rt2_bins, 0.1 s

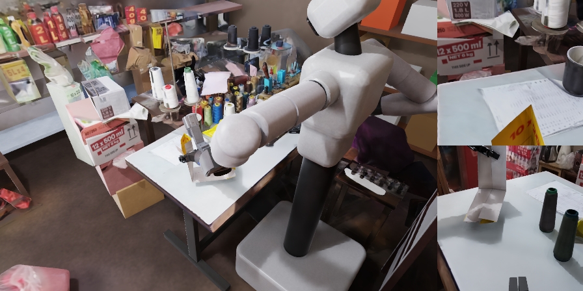R 194 -61 129, 51 82 -24, 85 -53 0, 0. L 374 336 142, 82 -23 -53, -25 -97 2, 42. Camera -284 864 861, 53 -57 -63, -73 -68 -1

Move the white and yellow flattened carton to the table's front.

0 128 128 128 128 128 128 255 121 136 124 128 127 147 255
